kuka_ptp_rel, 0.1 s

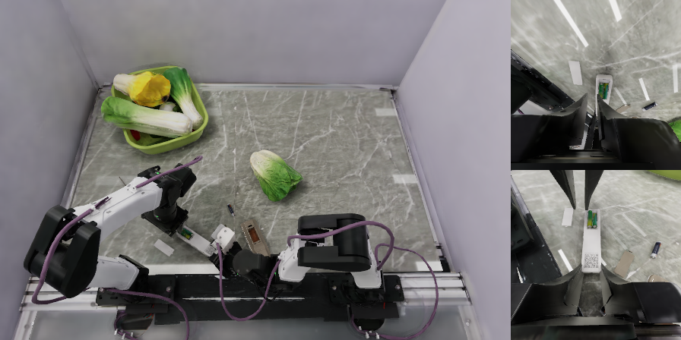R joints 84 115 33 59 26 11, 104 107 18, 52 78 -34, 84 -55 0, 35. L joints -30 77 42 -60 -11 -86, 153 219 58, 3 21 -98, 83 -56 -9, 21. Camera -191 19 969, 51 -3 -86, -1 -100 3

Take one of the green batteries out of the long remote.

R: GRIP(22.7)
L: PTP_REL {A1 0.00, A2 0.14, A3 -0.57, A4 0.81, A5 -0.01, A6 0.20}
L: GRIP(20.0)
